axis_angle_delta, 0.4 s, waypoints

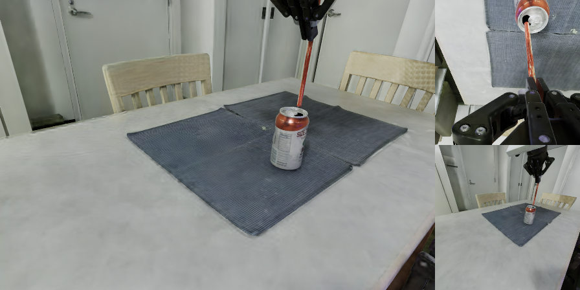R 466 70 274, 2 -56 -83, 100 5 0, 7. Camera 178 510 317, 67 -58 -46, -64 -77 4

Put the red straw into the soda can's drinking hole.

position: 0.1 -1.0 -1.3; rotation: 0.41 0.50 -0.77 0.1; gripper: 0.0
